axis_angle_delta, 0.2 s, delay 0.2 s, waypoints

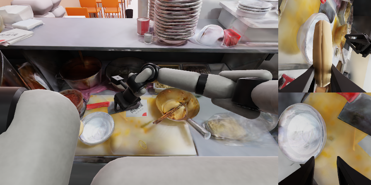R 435 149 151, 3 53 -85, 69 -63 -36, 34. L 318 375 160, 52 -72 -45, 27 -36 89, 20. Base. Camera 62 61 633, 70 0 -72, 0 -100 0

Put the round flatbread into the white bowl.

right position: -0.1 0.0 0.0; rotation: 0.39 0.00 0.92 0.6; gripper: 3.5
left position: 2.0 -5.0 0.0; rotation: 0.61 -0.31 0.73 0.7; gripper: 1.4
base: 0.0 0.0 0.1
